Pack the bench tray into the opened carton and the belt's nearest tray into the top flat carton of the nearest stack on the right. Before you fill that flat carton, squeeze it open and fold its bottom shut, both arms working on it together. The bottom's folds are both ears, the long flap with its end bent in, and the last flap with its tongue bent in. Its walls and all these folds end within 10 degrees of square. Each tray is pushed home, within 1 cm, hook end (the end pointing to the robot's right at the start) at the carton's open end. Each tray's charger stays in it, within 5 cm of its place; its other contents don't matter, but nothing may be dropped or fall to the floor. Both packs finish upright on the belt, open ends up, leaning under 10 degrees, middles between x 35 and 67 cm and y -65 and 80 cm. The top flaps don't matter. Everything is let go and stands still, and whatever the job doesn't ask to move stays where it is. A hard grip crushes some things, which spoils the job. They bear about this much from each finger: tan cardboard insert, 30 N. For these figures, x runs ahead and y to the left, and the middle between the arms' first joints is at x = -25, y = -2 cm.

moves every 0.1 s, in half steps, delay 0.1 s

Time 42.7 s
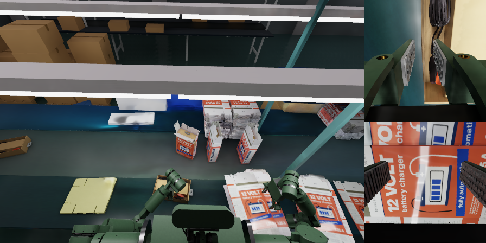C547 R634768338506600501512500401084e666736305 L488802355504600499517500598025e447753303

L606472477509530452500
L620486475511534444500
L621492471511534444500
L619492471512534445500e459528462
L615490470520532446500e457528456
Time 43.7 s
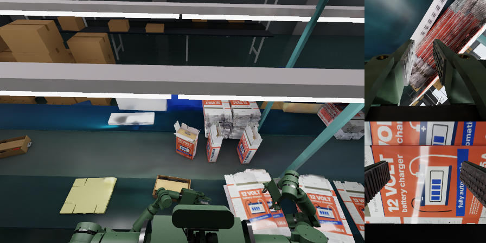C547 R634768338506600501512500401084e666736305 L554789343590544506534423553025e432765282

L580486471551514462500e483506484
L577484474551514462500
L566486479545512466500
L554490485536508472500
L531492493520504485500
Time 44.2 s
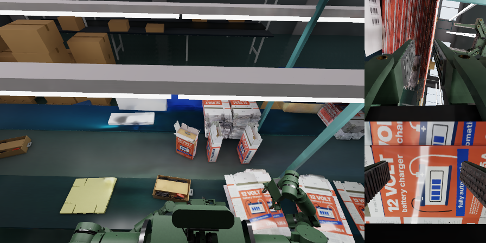C547 R634768338506600501512500401084e666736305 L574784336600507506506401508025e429766282

L518492497513502490500
L521494493514504488500
L514494498507502493500
L504496501
hold
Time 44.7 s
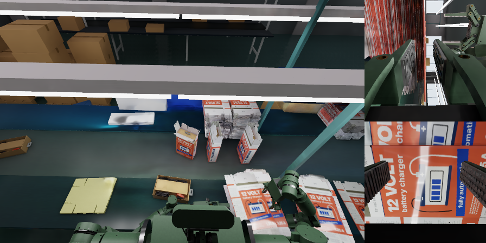C547 R634768338506600501512500401084e666736305 L577783336600500505500400500025e436764284

hold
L518500501
L537500502
L541498504
L543498503
L537498502
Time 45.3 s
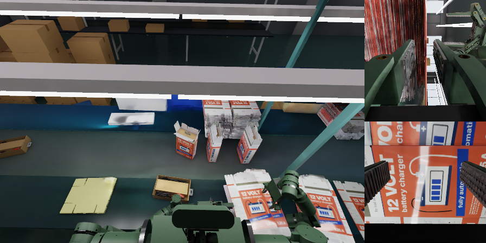C547 R634768338506600501512500401084e666736305 L585783336600500505500400500025e441762286

L531498501
L516498501
L504498499
hold
hold
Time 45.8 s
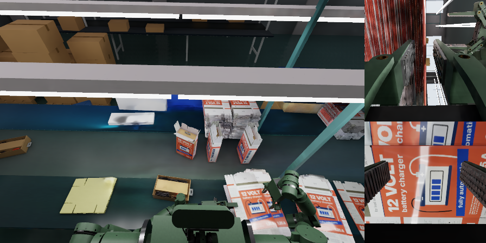C547 R634768338506600501512500401084e666736305 L590783336600500505499400500025e447759288

R500500500500500500460 L500500500500500500475
R500500500500500500460 L500500500500500500475
R500500500500500500460 L500500500500500500485
R500500500500500500465
R500500500500500500485
